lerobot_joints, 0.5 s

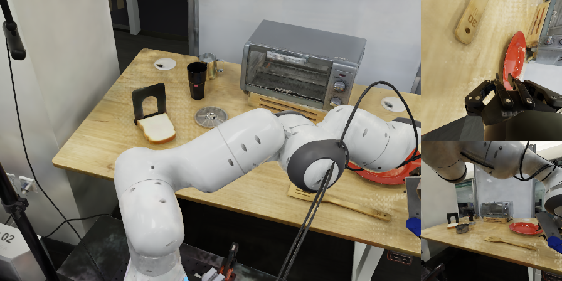R joints -48 66 -15 -61 71 107 -33, 568 -531 39, 64 42 -64, 54 35 77, 31. Camera -472 -346 1034, 67 29 -68, 40 -92 0
{"j1.pos": -47.6, "j2.pos": 65.8, "j3.pos": -15.1, "j4.pos": -61.5, "j5.pos": 70.9, "j6.pos": 106.8, "j7.pos": -32.6, "grip.pos": 35}

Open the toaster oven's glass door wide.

{"j1.pos": -39.2, "j2.pos": 45.6, "j3.pos": -18.0, "j4.pos": -80.0, "j5.pos": 66.1, "j6.pos": 109.4, "j7.pos": -22.8, "grip.pos": 36}
